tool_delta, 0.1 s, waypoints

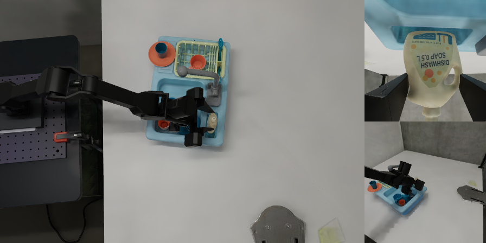R 88 1053 258, 79 61 -2, 4 -1 100, 50. Camera 1207, -1 97 24, 100 1 0

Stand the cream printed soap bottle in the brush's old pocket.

R517500515500503500494
